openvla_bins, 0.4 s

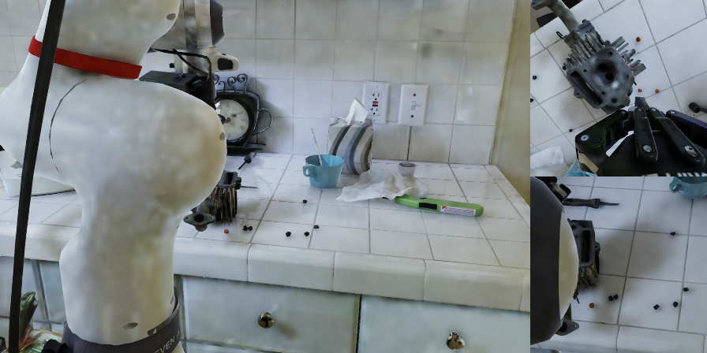R -136 -57 1051, 3 94 35, -78 -19 59, 2. Camera 429, 0 -94 -34

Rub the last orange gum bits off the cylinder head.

120 123 123 131 80 108 5
